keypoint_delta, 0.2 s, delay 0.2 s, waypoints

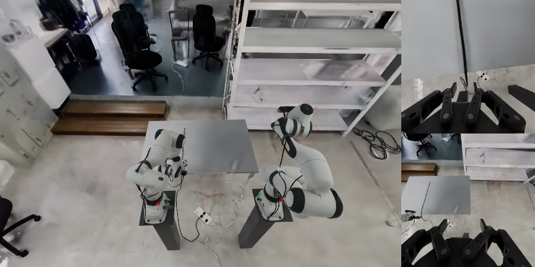R 544 971 911, -1 89 46, 100 0 2, 89. L -195 1686 938, 2 99 11, 99 -1 -11, 49. Camera 2431, 0 75 66, 100 0 0

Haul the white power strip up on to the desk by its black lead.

L504531506495501498504501497
